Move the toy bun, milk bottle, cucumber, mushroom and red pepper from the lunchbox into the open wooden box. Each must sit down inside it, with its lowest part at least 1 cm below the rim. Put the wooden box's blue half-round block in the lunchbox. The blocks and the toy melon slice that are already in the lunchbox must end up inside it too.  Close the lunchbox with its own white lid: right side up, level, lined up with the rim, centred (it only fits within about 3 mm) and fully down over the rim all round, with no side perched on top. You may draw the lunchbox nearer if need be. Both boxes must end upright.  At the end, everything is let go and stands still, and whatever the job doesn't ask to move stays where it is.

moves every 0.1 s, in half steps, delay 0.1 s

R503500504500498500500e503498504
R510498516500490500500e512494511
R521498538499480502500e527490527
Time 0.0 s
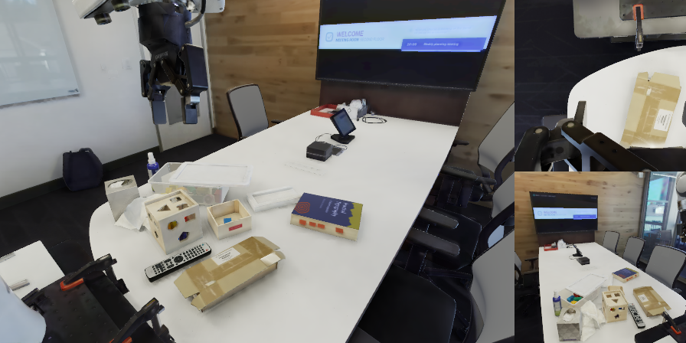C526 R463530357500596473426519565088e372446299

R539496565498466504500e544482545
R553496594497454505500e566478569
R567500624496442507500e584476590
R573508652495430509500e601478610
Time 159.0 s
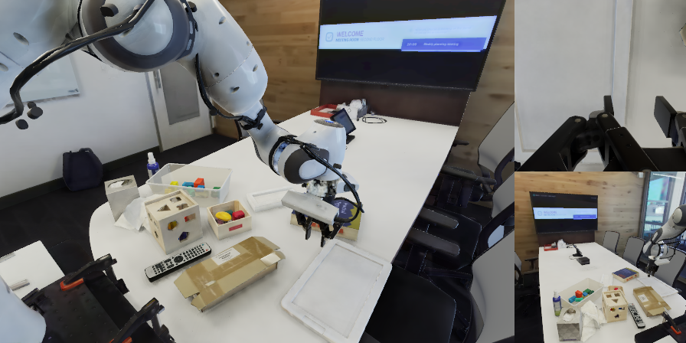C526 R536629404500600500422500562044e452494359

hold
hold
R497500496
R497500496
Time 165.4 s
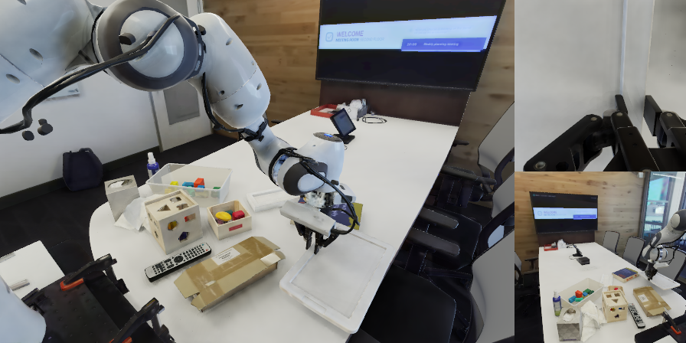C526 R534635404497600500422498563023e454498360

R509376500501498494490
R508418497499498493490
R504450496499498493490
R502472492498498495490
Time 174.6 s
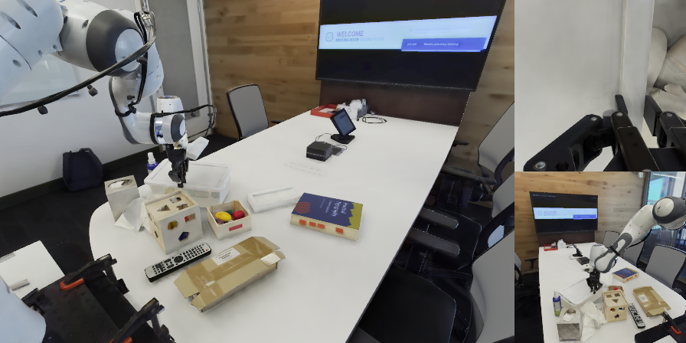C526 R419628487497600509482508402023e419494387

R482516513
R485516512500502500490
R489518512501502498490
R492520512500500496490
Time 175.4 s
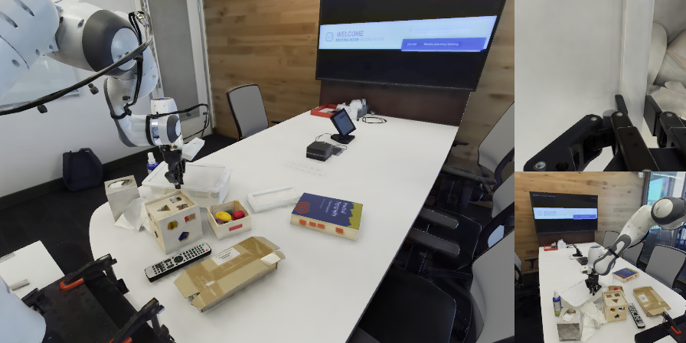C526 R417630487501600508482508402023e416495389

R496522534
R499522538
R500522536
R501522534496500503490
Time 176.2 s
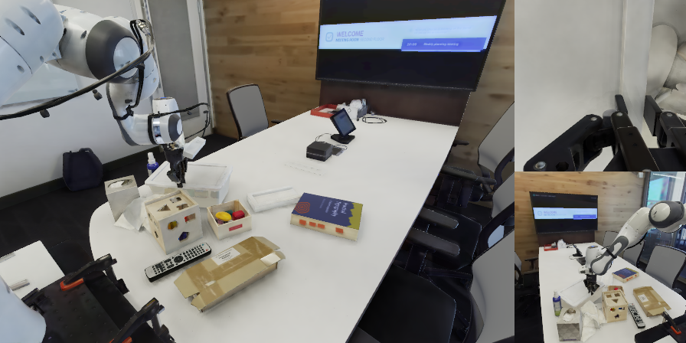C526 R418630491502600506481506402023e415498391

R497518523488498505490
R495516515490498506490
R491514509494498508490
R491514509495498509490
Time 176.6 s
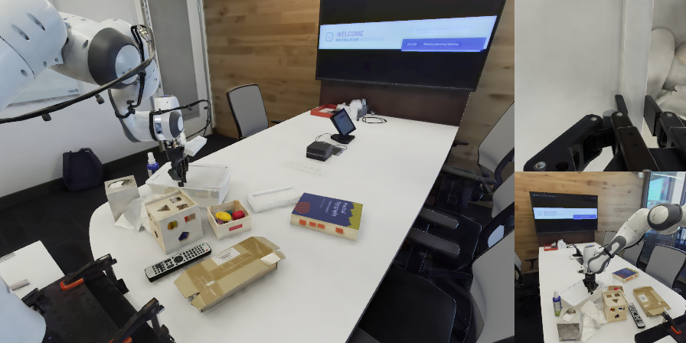C526 R419630492503600502481502402023e415501392

R491514509498498508490
R491514509498498508490
R491514509498498508490
R491514509498498508490
R491514509498498508490
R491514509498498508490
R492512507498498508490
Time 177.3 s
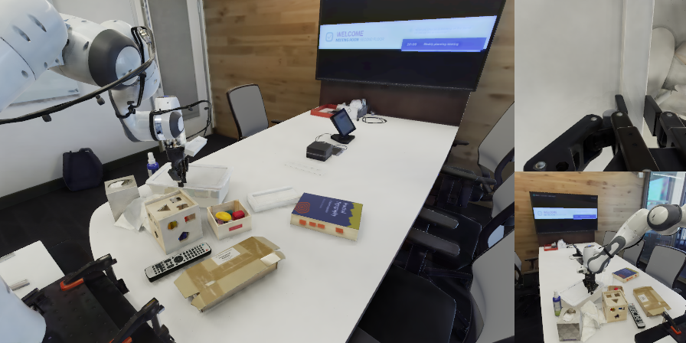C526 R418631492502600501481501402023e415501392

R494508508
R495506506
R498506504
R498506499
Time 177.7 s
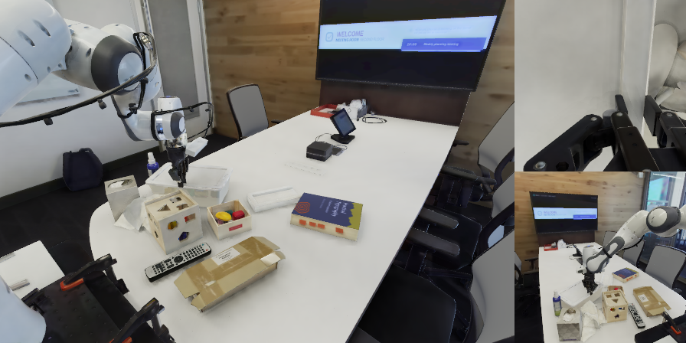C526 R418631493500600500482500402023e415503392

R498506499
R499504497
R499504497
R499504497
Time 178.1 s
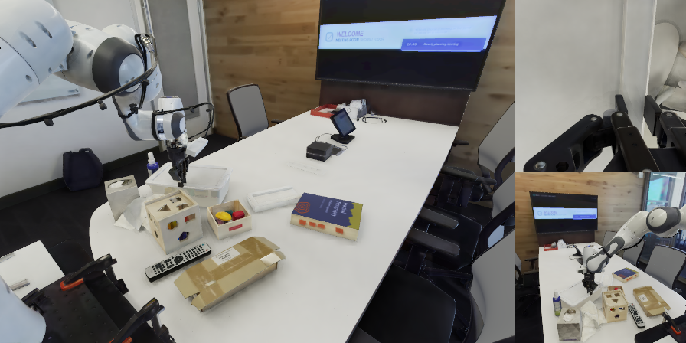C526 R418631493499600500482500402023e415504392

R499504497
R499504497
R499504497
R499504497
R500502496500506500490
R503498495500514500490
R503498495500514500490
R503498495500512500490
R504498496501510498490
R504498496499510497490
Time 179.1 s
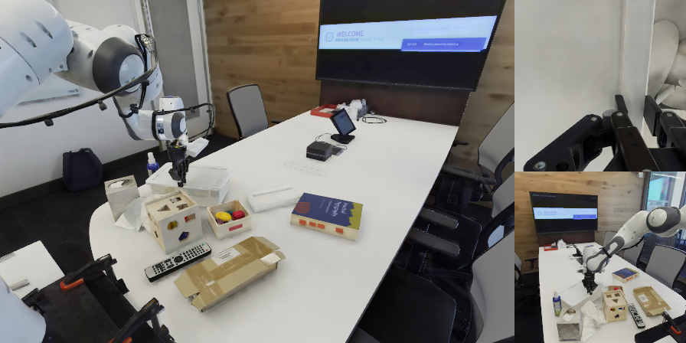C526 R417631493498600500481500402023e415504392

R504498496499510497521
R504498496499510497521
R504498496499508497521
R504498496501504498512
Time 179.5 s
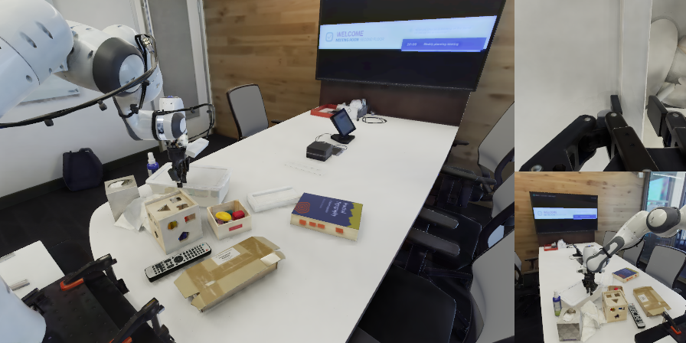C526 R417632493498600500477500403036e415504392

R506496496
R505496498
R504496496
R504496496
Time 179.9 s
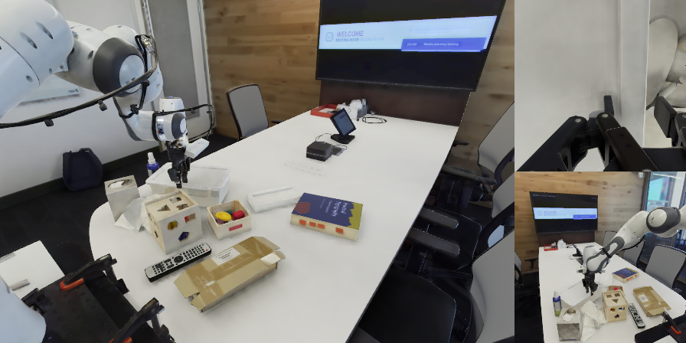C526 R418632493498600501476500403044e416504392

R503494495
R503494495
R503494495
R503494495
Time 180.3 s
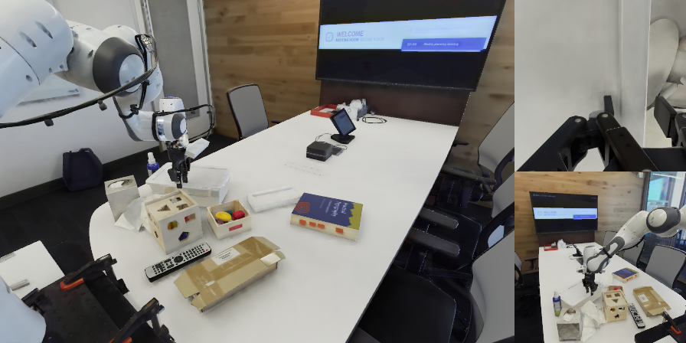C526 R418632493498600501476501403044e416504392

R498468486497498501500
R493442478
R492414480
R492394485
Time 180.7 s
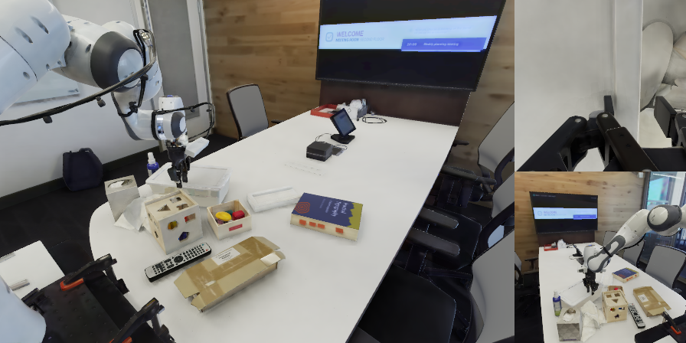C526 R418629492499600501476500403044e416500391

R490372488
R488356489496500504500
R490368497
R494386508496500503500
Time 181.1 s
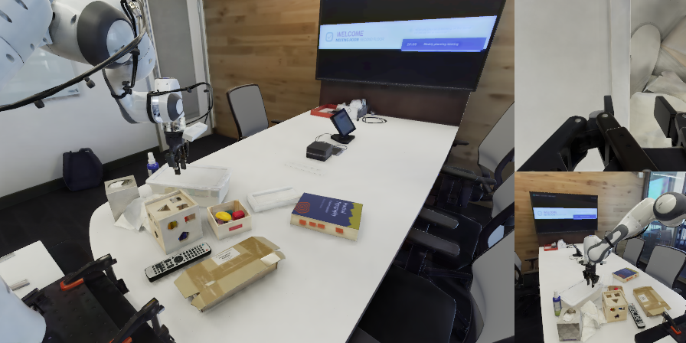C526 R419613492500600501476501403044e415490387

R492428507
R489464504
R488486501
R487496500497498505500
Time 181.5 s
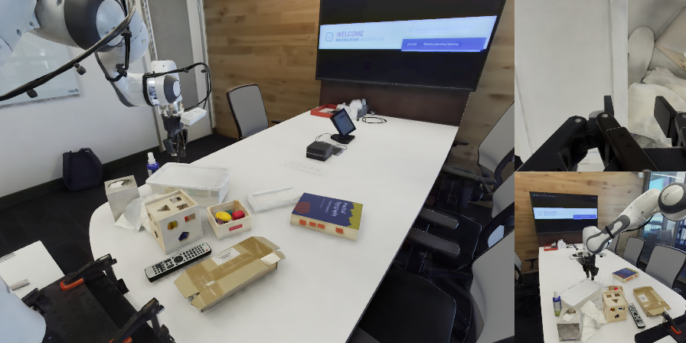C526 R420602493501600501476502403044e414484385

R488494501497498505500
R487492503
R489492504
R495494506
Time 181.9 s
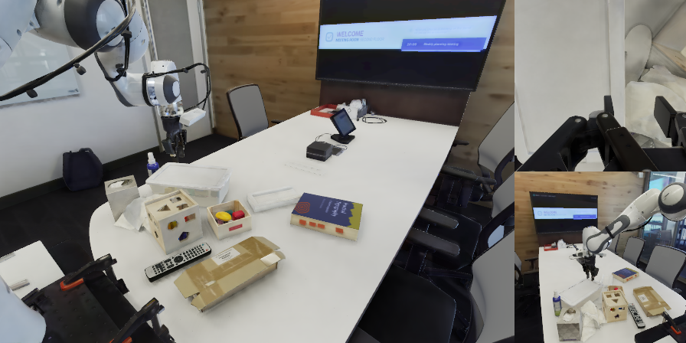C526 R418602492500600500476500403044e414484385

R499494506
R503496508
R502500505
R500504504
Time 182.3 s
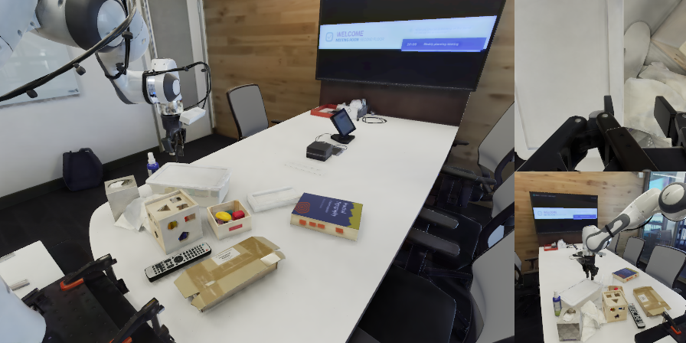C526 R418601492499600500476500403044e414484384

R498506504
R498506504
R498506504
R501504503
R501502503
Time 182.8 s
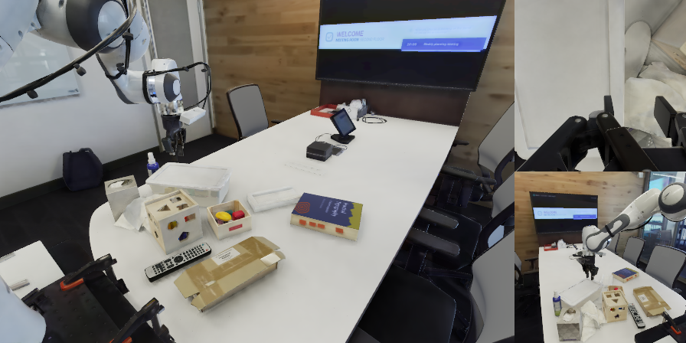C526 R418601492499600500477500403044e414485385

hold
hold
hold
hold
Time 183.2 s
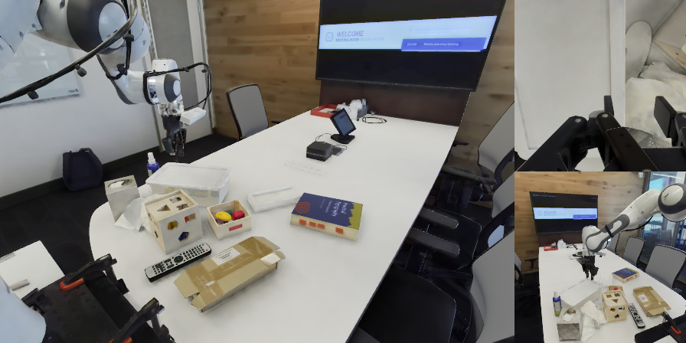C526 R418601493499600500476500403044e415485385

hold
hold
hold
hold
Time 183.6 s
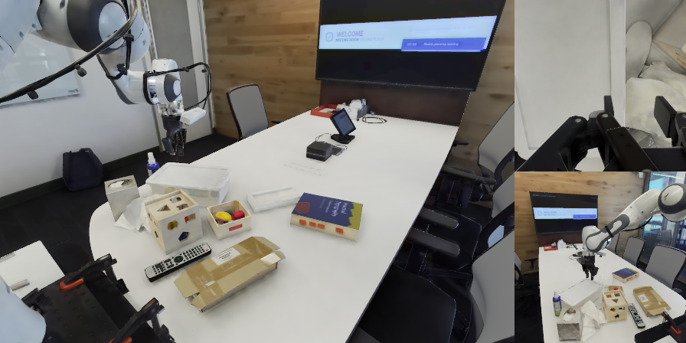C526 R418601493499600500476500403044e415485385

hold
hold
hold
hold
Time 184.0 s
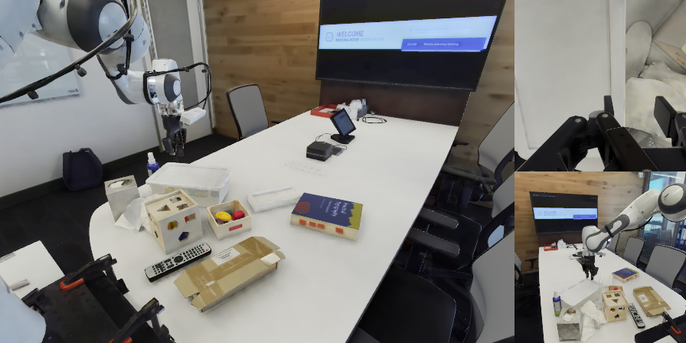C526 R418601493499600500476500403044e415485385

hold
hold
hold
hold
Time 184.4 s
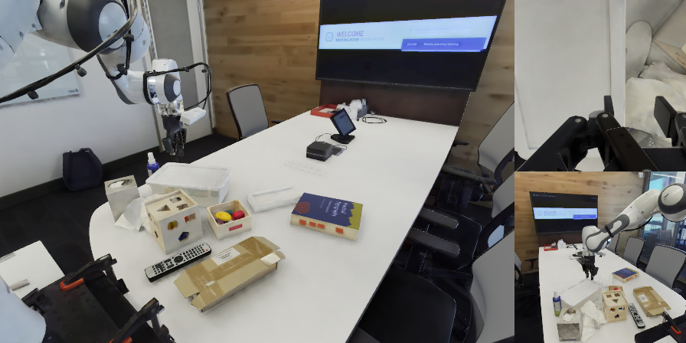C526 R418601493499600500476500403044e415485385

done
